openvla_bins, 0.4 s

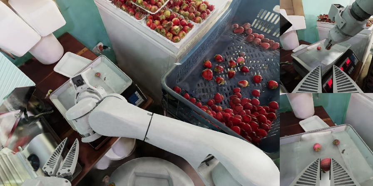R -201 -15 692, -23 -23 95, 89 -44 11, 24. L -234 171 544, 10 -66 74, 99 6 -9, 27. Camera 767, -9 -41 -91

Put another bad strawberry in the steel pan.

126 135 142 129 131 132 52 128 128 128 128 128 128 60
